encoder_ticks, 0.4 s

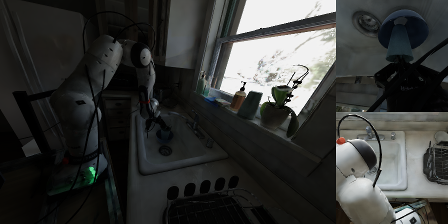R joints 18 36 7 -123 -107 138 149, 578 162 -47, 65 -36 -67, 46 89 -3, 9. Camera 61 -490 498, 56 72 -42, 82 -57 11
2249,2458,2130,650,830,3617,3748,9

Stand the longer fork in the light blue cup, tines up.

2260,2456,2120,644,824,3626,3750,0
